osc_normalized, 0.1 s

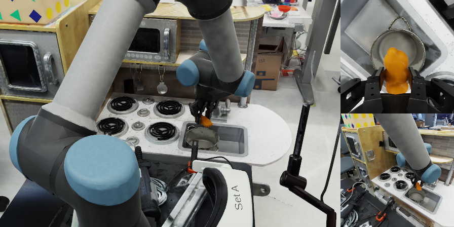R 631 -123 82, 3 4 -100, -72 69 0, 37. Camera -378 -181 786, 81 15 -56, 18 -98 0

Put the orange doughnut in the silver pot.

[-0.004, 0.000, -0.038, 0.001, -0.007, 0.015, 1.00]
